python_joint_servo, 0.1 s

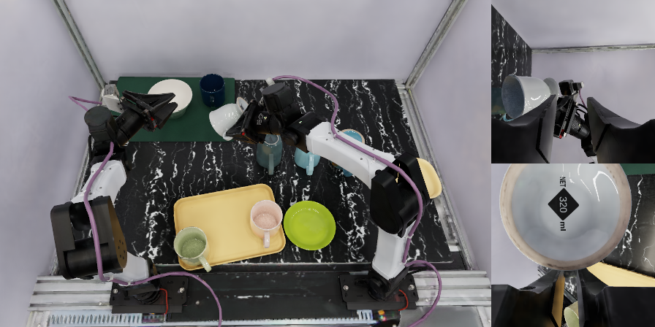R joints 38 109 89 -14 -15 57, 380 82 202, 47 70 -54, 5 -63 -78, 13. L joints 11 85 49 36 46 -89, 417 241 293, 82 -57 1, -2 -1 100, 34. Camera -164 53 958, 51 -1 -86, -1 -100 0
right.servo_j([0.658, 1.908, 1.559, -0.252, -0.267, 0.992])
right.gripper.move(0.013)
left.servo_j([0.193, 1.477, 0.853, 0.631, 0.798, -1.550])
left.gripper.move(0.034)

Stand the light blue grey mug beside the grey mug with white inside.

right.servo_j([0.766, 2.046, 1.759, -0.585, 0.053, 0.881])
right.gripper.move(0.000)
left.servo_j([0.202, 1.475, 0.843, 0.612, 0.817, -1.574])
left.gripper.move(0.035)
